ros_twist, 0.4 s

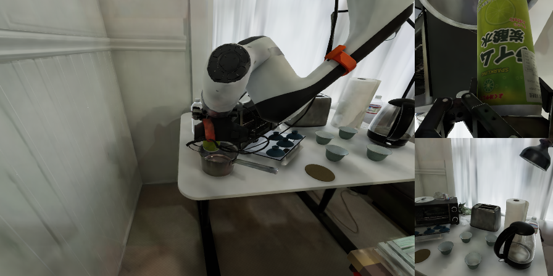R 479 569 193, 77 -11 -63, 17 99 4, 65. Camera -75 690 433, 86 -16 -48, -17 -98 1

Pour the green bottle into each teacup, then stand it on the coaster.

twist: {linear: {x: -0.028, y: -0.199, z: 0.028}, angular: {x: 0.07, y: 0.10, z: -0.20}}
gripper: {position: 0.025}
